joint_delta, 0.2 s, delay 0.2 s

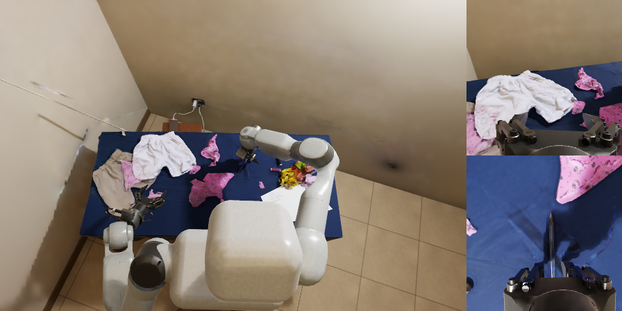R joints 26 72 -100 72 9 5 -52, 507 -80 12, -1 0 -100, 52 85 0, 30. L joints 116 -70 -71 -135 -24 34 31, 296 331 205, 79 -22 -58, -25 -97 3, 89. Camera 23 0 1356, 36 -1 -93, 2 -100 2

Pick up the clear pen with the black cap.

R500500500500500498500495
